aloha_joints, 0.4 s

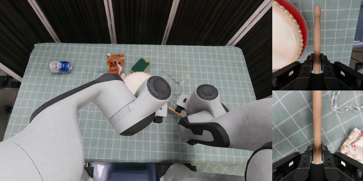R joints 4 -3 -22 -170 -35 161 -85, 282 -331 44, -9 -14 -99, 83 -55 0, 15. L joints -24 -12 -26 -148 3 128 0, 271 -29 181, 0 21 -98, -99 10 3, 14. Camera 120 -35 856, 37 -2 -93, -1 -100 1
[-0.417, -0.208, -0.452, -2.582, 0.061, 2.227, -0.007, 0.17, 0.078, -0.055, -0.385, -2.971, -0.618, 2.817, -1.478, 0.17]

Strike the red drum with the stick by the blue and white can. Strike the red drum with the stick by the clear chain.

[-0.542, -0.314, -0.485, -2.945, -0.126, 2.563, -0.009, 0.00, 0.078, -0.055, -0.385, -2.971, -0.618, 2.817, -1.478, 0.00]
